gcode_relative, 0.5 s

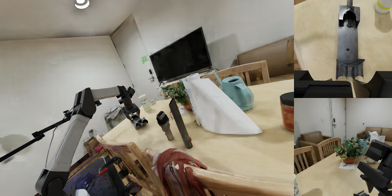R 456 281 108, 9 46 -88, 98 -19 1, 56. Camera 215 -459 394, 47 86 -22, 76 -52 -40

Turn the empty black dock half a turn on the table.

G91 G1 X0.8 Y5.6 Z-18.1 A0.4 B0.1 C-0.6 S55.6
